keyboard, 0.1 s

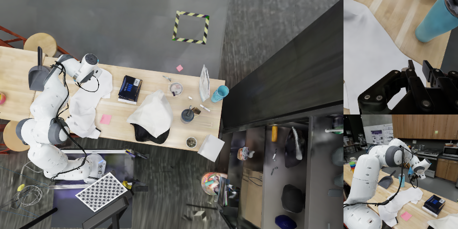R -645 1227 469, -55 83 6, -23 -23 95, 23. Camera 1397, -1 99 13, 100 1 0

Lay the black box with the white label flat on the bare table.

> d18 f8 s9 i2 q7 l4
